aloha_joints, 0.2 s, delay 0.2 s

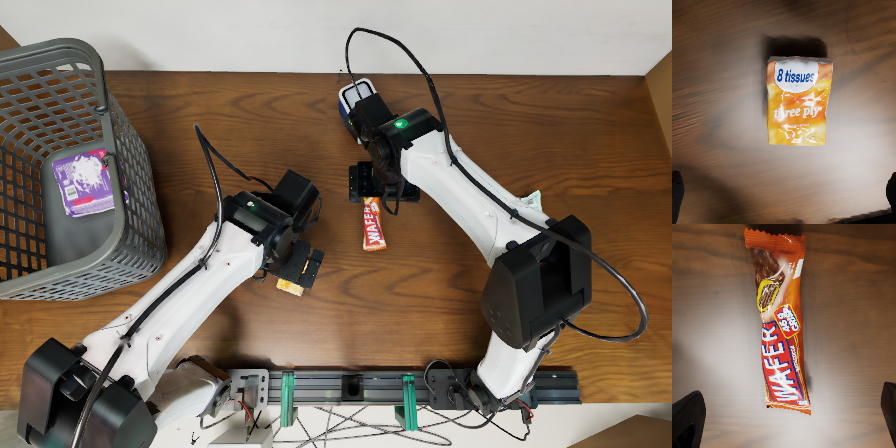R joints 28 115 96 -65 4 29, 362 -63 122, 12 -1 -99, 1 -100 1, 84. L joints -30 85 61 -64 1 -11, 218 123 125, 3 -1 -100, -33 -94 0, 97. Camera 63 34 789, 33 -1 -94, 0 -100 1
[-0.528, 1.483, 1.063, -1.125, 0.009, -0.195, 1.00, 0.492, 2.008, 1.669, -1.135, 0.061, 0.507, 0.86]

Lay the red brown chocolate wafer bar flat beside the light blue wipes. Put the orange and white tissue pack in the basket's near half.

[-0.554, 1.539, 1.043, -1.098, 0.010, -0.246, 1.00, 0.492, 2.008, 1.669, -1.135, 0.061, 0.507, 0.87]
